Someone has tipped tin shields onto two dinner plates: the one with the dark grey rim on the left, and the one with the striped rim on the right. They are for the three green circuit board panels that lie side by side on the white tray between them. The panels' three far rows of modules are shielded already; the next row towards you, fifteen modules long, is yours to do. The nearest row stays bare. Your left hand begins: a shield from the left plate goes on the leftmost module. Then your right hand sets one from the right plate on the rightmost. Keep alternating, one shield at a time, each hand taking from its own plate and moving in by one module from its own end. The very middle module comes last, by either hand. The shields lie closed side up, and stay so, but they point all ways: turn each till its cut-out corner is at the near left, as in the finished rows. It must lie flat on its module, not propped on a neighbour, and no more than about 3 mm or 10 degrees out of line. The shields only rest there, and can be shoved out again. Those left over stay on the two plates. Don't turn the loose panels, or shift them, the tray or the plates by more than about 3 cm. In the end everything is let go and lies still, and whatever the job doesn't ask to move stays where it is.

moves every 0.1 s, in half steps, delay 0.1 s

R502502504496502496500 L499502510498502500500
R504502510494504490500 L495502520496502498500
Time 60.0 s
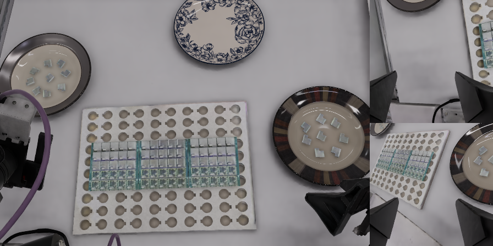C568 R553673286442537573578552535087 L413674303488575564594530482087

R513508521483510481500 L488506547492504496500
R518506533479514471500 L482504573492508494500
R528504549474520463495 L475498609494512494495
R535506560472526457495 L471494634498514494495
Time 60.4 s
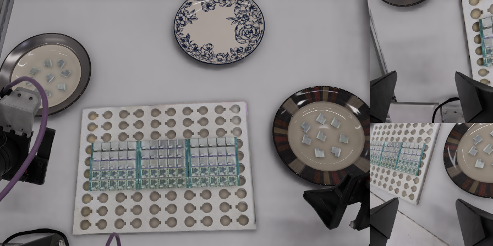C568 R554677288450554567584548524086 L412680308492585553594523476086

R544514572470532453492 L464498654500516494492
R548518578467534450492 L462502664500516492492
R552524582468538454492 L460508670500518492492
R554528581468540456492 L461516672498518490492
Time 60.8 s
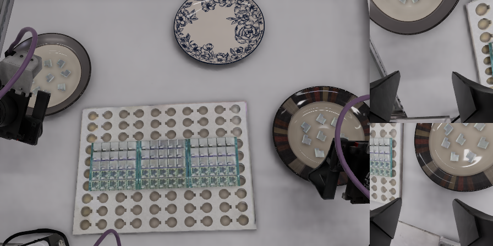C568 R559682296471576558595532506076 L408684326499590544594516469076

R554532577470542461492 L462522664496518490492
R554532575470544465492 L464526656494518490492
R554532569475546471492 L471528634492518490492
R551528566479544477492 L476532613487518489492
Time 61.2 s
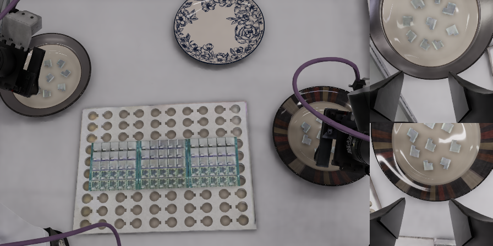C568 R565692307498592539598509482064 L401692355505592539591511461064

R545526552483538481492 L484528585487516489492
R540524542487532485492 L489524567487514489492
R531514528493524488492 L498516534490510491492
R525506519498518490492 L503506516494508492492
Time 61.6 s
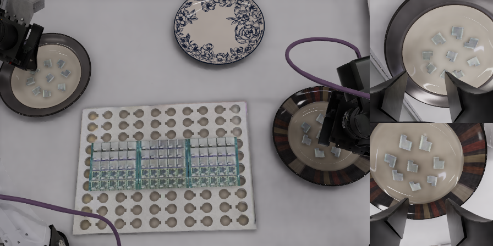C568 R570698313510595528595500468053 L397698370510594533589507456053

R519496515502512494492 L506498500496506492492
R513490515504510494492 L508490500500504494492
R513488513504508496492 L506488504502504494492
R511488513504506496492 L506490504502504494492
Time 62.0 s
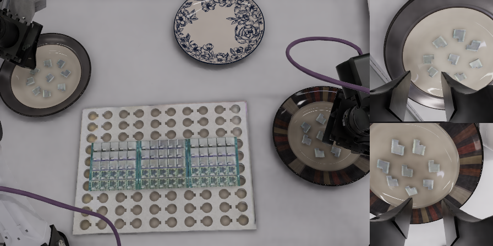C568 R571699313511596527594499466043 L397699369510595531589505454043

R511488513504506496492 L506490504502504494492
R511488511504506496492 L506490504502502494492
R510490509502506496493 L504492504502502496494
R508496504 L502496502
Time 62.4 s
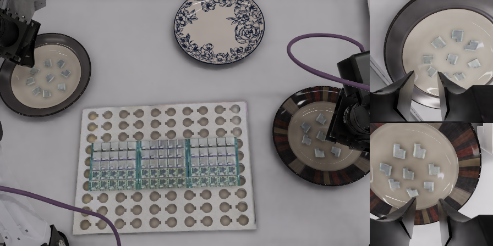C568 R571698315512595529593499464031 L398698370512594531588504454032

R506500498
R504502494
R502500494
hold
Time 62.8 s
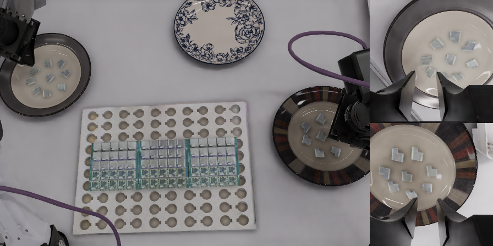C568 R572698315514595528593497463030 L398698370513594531588503453031

hold
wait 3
L500512502
L500522502
L500532504500498500500
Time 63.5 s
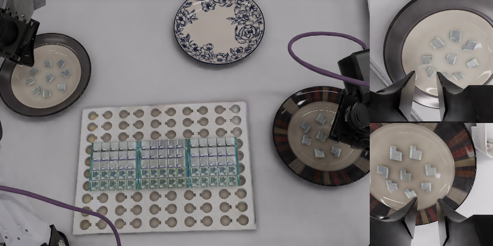C568 R572698315514595528593497463030 L398698370513594531588503453031

L500538506
L502544504
L502544504
L502540504502496500500
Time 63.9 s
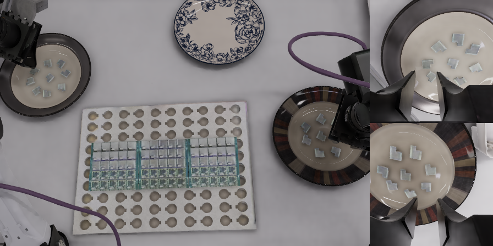C568 R572698315514595528593497463030 L398702370514594530588502453031

L502534506
L502530504
L502526504
L502524502
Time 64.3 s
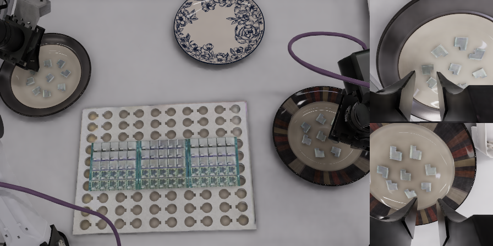C568 R572698315514595528593497463030 L398705371513594531588503453031

L504522500
L504520498
L504520498
L504520498
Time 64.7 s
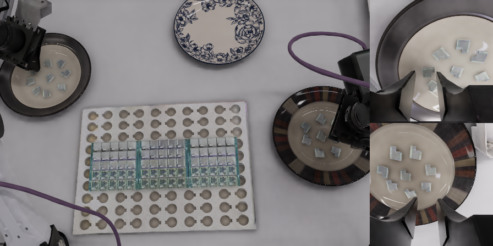C568 R572698315514595528593497463030 L398707371513594532588503453031

L504520498
L504522496
L506522496
L504520496
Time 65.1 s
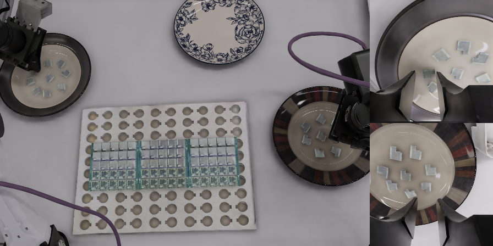C568 R572698315514595528593497463030 L398707371513594532588503453031

L504518496
L504516498
L504516496
L504514496
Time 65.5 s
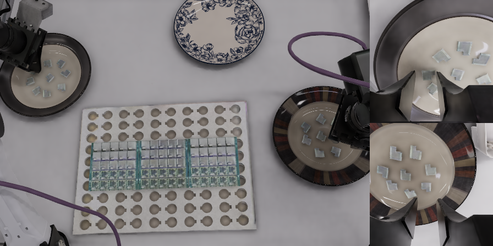C568 R572698315514595528593497463030 L398708371513594532588503453031

L504512496
L502506500
L502504502
L502504502
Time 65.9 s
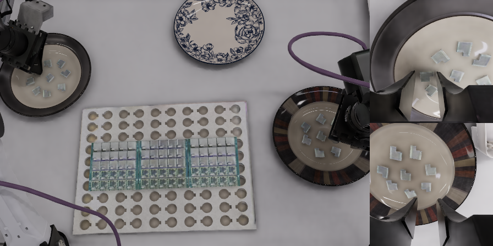C568 R572698315514595528593497463030 L398710370513594531589503455031

L502504500
L502504500
L502504500
L502504500
L502504500
L502504500
L502504500
hold
L500500500500502500495
L500498500500500500495
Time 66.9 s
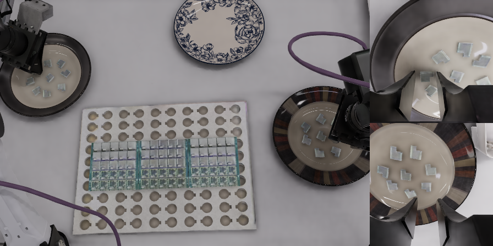C568 R572698315514595528593497463030 L398710371513594532589503455030

L500498500500500500492
L502498496498500498492
L502498496498500498492
L502498496498500500492
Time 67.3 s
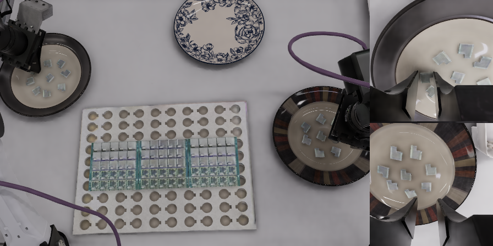C568 R572698315514595528593497463030 L398710371513594532590503456019

L502498496498502500492
L502498496498502500495
L502498496498502500495
L502498496498502500506
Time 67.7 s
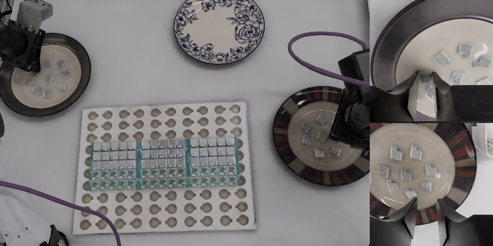C568 R572698315514595528593497463030 L398710371513594532590503456019

L502498496
L502498496
L502498496
L502498496
hold
L498480502504500502500
L496460506508500504500
L497436510514500505500
L497412512518502507500
L508386498524508509500
L517366485529514511500
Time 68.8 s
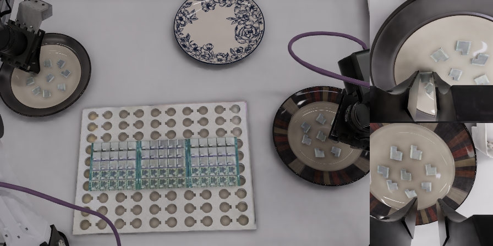C568 R572698315514595528593497463030 L398706370513594533589504455019

L541374448526524509500
L558388427522534509500
L585422396514548505500
L600446381510558503500
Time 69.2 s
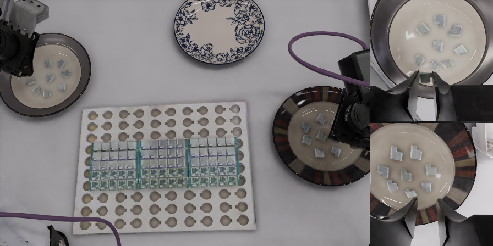C568 R572698315514595528593497463030 L403693359513592536585509448019

L611474360504566502500
L615490348500572502500
L615504348502578502500
L613512350502584500500
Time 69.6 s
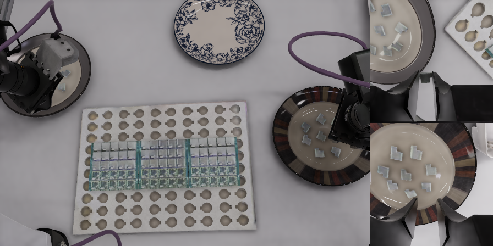C568 R572698315514595528593497463030 L419691335522593528565507425019

L605526359500584498500
L597534365496584496500
L582536384494576496500
L569534398492570494500
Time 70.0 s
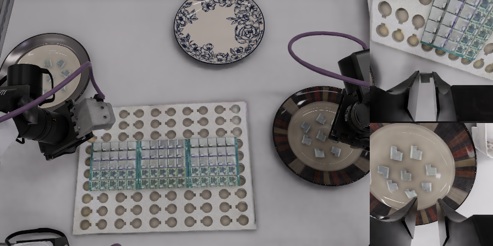C568 R572698315514595528593497463030 L435696312531594513530503405019

L547522434496550494500
L532514460500534494500
L517504483502518494500
L514498493504510496500
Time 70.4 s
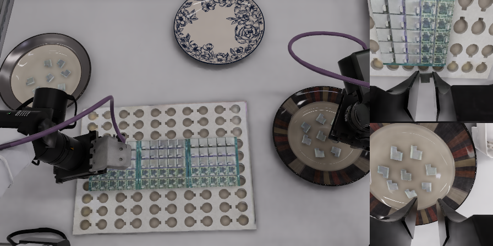C568 R572698315514595528593497463030 L441700301533594500506498400019

L512496497504506496500
L510496498504504496500
L510496498504504496500
L508496498504504496500
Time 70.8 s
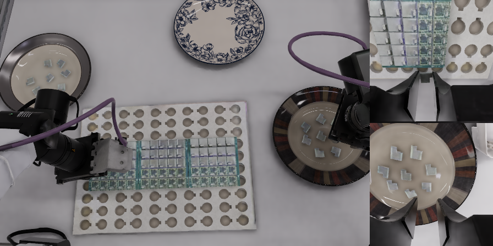C568 R572698315514595528593497463030 L441701301533594499503498400019

L508496498504502496500
L506498498
L504500500
hold
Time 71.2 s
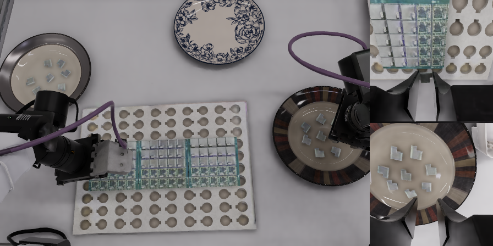C568 R572698315514595528593497463030 L442700300535594500502500400019

hold
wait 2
R500512500 L502508502
R500524500 L506516504
R500534500 L508522504500502500500
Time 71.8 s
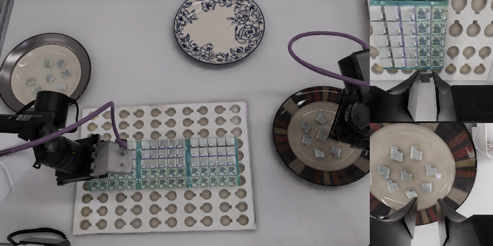C568 R572697316514595529593498463030 L443700300535594500502499400019

R502546494498502498500 L510526507
R503556484494504498500 L508526510
R505560478492504496500 L508524510502500500500
R505554480492504496500 L504520510
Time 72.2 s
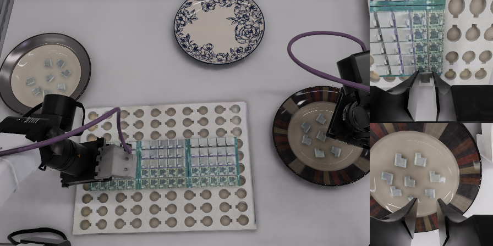C568 R572701317513594531593499462030 L444704300535594499499499400019

R503548484494504498500 L502518510
R503544484494504498500 L500514508
R503542482494504496500 L500512508
R505538480492504496500 L500508506
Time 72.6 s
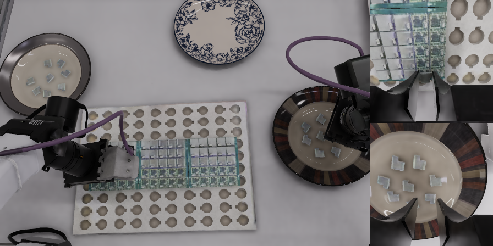C568 R572704317513594531592500462030 L444705300535594499498500400019

R505536478492504496500 L500508504
R507534478492502496500 L500506502
R505534476492502496500 L500506502
R507534476490502497500 L500504502
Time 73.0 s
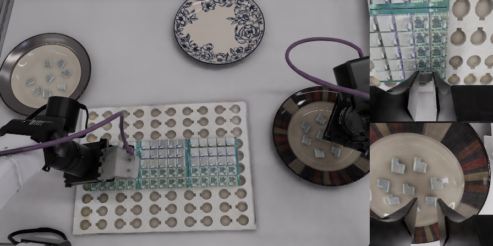C568 R571705318513594532592501461030 L445706301535594500499500400019

R507536474490502497500 L498504502
R507536474490502497500
R507536474490502497500
R505532474490502497500
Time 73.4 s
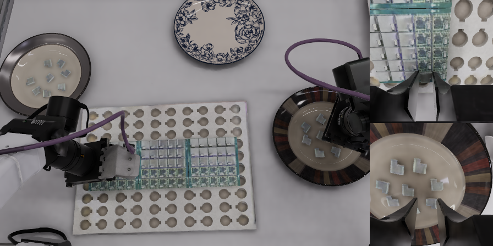C568 R571706318513594532592500461030 L445706301535594500500500400019

R505530474490502497500
R507528474490502497500
R507528474490502497500
R507528474490502497500
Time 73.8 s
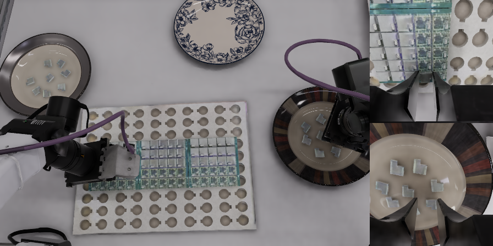C568 R571707318513594532592500461030 L445706301535594500500500400019

R505526476492502496500
R503514484
R502506494
R504504494
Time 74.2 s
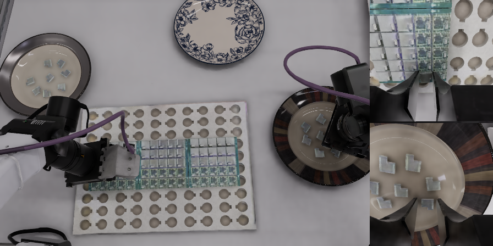C568 R572710316514595528592498461030 L445706301535594500500500400019

R504504496
R504506494
R504504494
R504504494
R504506494
R504504494
R504506494
R504506494
R504506494 L500500500502500500514
R504508494 L500500500502500500505
R504508494
R504508494 L500496504502500500495
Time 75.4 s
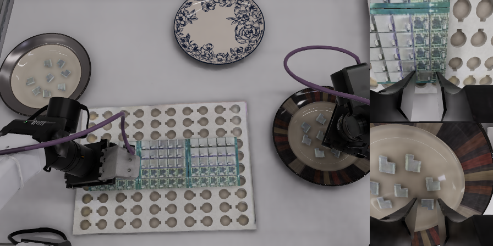C568 R572710316514595528592498461030 L445707300535594499500499400024

R504510494 L500496506
R504510494 L500496504
R502504498500500498495 L500496504
R500500500500500500495 L500496504
R500500500500500500492 L500496504
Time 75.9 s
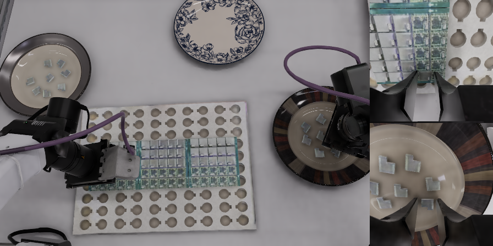C568 R572710316514595529592498461027 L445707300535594499500499400024

R498500500500500500492 L500496504
R498500498500498500492 L500496504
R498500498500498500492 L500496504
R498500500500498502492 L500496504
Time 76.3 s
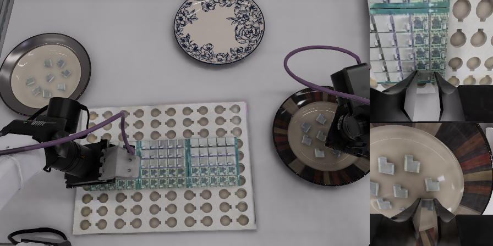C568 R572710316515595529592498460016 L445707300535594499500499400024

R498500498500498502493 L500498504
R498500498500498502495 L500498504
R496500498500498502495
R498500498500498502506
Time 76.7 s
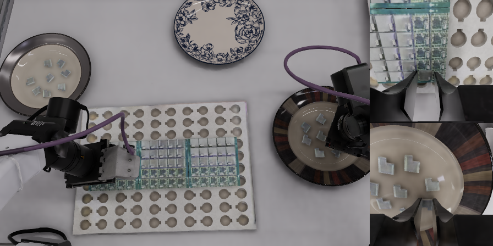C568 R572710316515595529592498460016 L445707300535594500500500400024

hold
hold
hold
hold
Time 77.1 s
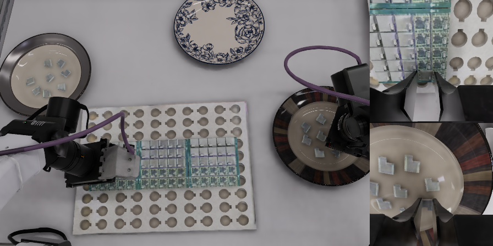C568 R572710316514595529592498460016 L445706301535594500500500400024

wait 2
R496478508508500502500 L500484508510500500500
R493456518516500505500 L501466518520500499500
R491440524522500507500 L501460522524498499500
R494430530528500507500 L499462522522498499500
R475440519520496503500 L484470535512484499500
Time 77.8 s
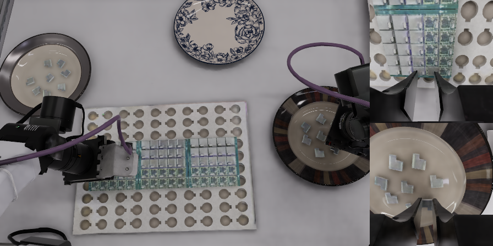C568 R571704318510592537592506462016 L445701304536592511500512401024

R458454506510490501500 L471474552504472500500
R425464490500480498500 L448474583494454498500
R401462483494476496500 L431480604484440497500
R379460480492474494500 L416494620476430495500
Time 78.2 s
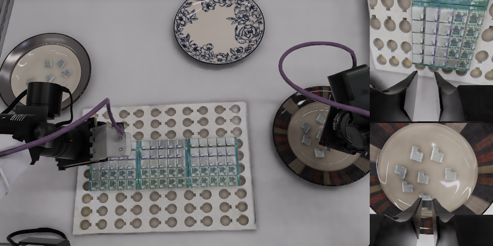C568 R561700315504592539596507473016 L439695316535592519516515402024

R371470476490474491500 L410504627472428493500
R372488466487476487500 L407518633474428493506
R376498464489478483500 L405528637476430495506
R383500474497484486500 L408538631480436495506
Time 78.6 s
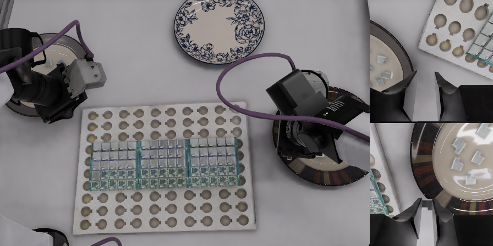C568 R541698310498594533599505491016 L427695338531592523544507411027

R385500484503488490500 L412542625484442497500
R402500495508496492500 L423544602486450497500
R414500502510500494500 L434544583486456499500
R444496509510504496500 L456538546486468499500
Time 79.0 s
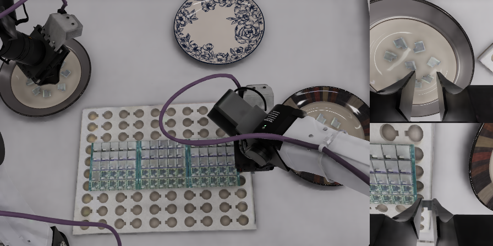C568 R520702304497595530600502505016 L413701363526593528567504426031

R469494514510506496500 L473532519488478499500
R489488517510508496500 L486524495488486499500
R493486520510508496500 L489516489490490499500
R493484520510508496500 L490514491492490498500
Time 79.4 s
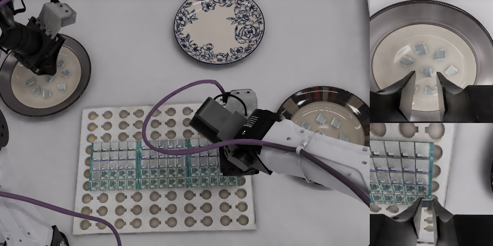C568 R517703304497595530600502505016 L411703367524593527572501431031

R493484520510506496500 L489516489492492498500
R495484518510506496500 L491518486492492498500
R495484518510506496500 L491518488492494500500
R497488514508504496500 L493518488492494500500
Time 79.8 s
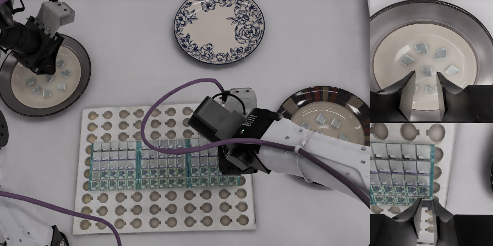C568 R516702305498595532600501503016 L410703367524593527574500432031

R500492510506504496500 L496514490494496500500
R504498504 L498506494
R506500500
hold
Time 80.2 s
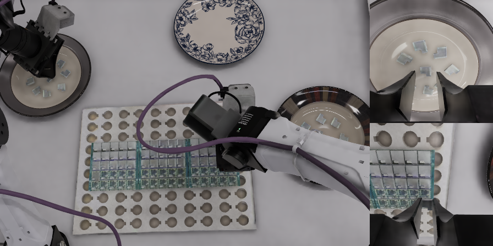C568 R516701306500594534600499502016 L409705365524594525575499434031

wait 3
R496510500 L498506500
R494518500500500504500 L496512498
R490526500 L496518498
R488530499 L496522498
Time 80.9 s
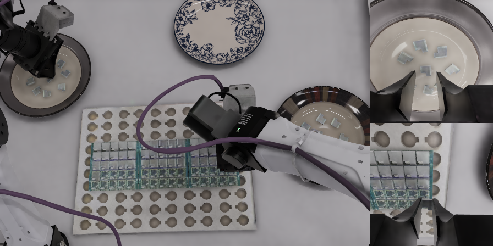C568 R516701307500594535600499501016 L409705365523594525575499434031

R492532496 L498524498
R498534494 L498524500
R502528494 L498522502
R502524496 L498520504
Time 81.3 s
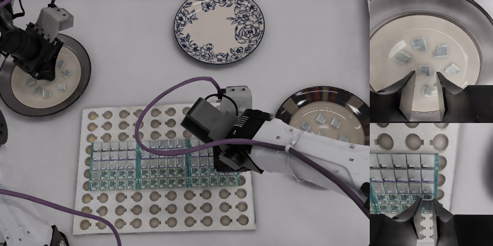C568 R515704307499594535600500502016 L409706365523594524575498434031

R502520496 L498522504
R502516496 L500522502
R504516494 L500524502
R506516494 L500522502
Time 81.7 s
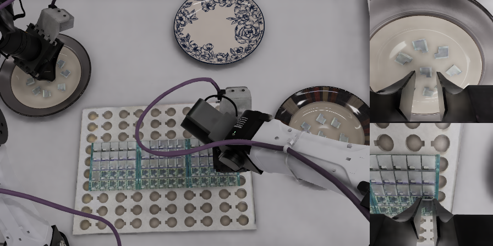C568 R514705307499594535600500502016 L409708365523594524575498434031

R506516494 L500520504
R504512494 L500518502
R500508496 L500516502
L500516502
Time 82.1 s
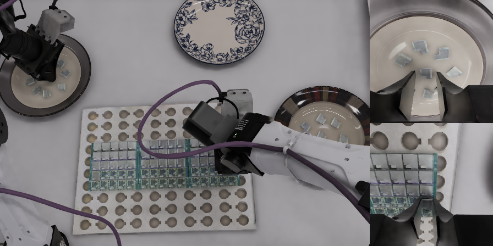C568 R515706306500594535600500501016 L409708365523594524575498434031

L500514502
L500514502
L500508500
hold
